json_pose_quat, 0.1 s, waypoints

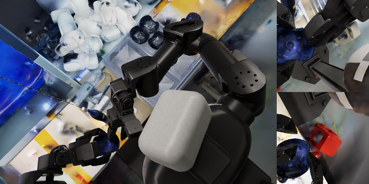R 194 131 284, -33 53 -78, 47 81 34, 25. L 214 170 269, -29 -50 -82, -86 52 -1, 76. Camera 161 48 1112, 12 -13 -98, -74 -68 0
{"right": {"position": [0.194, 0.131, 0.284], "rotation": [0.229, -0.198, -0.923, -0.236], "gripper": 0.025}, "left": {"position": [0.214, 0.170, 0.269], "rotation": [0.262, 0.467, -0.831, 0.151], "gripper": 0.076}}

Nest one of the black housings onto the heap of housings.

{"right": {"position": [0.203, 0.115, 0.307], "rotation": [0.231, -0.200, -0.923, -0.234], "gripper": 0.026}, "left": {"position": [0.214, 0.170, 0.268], "rotation": [0.259, 0.467, -0.831, 0.156], "gripper": 0.064}}
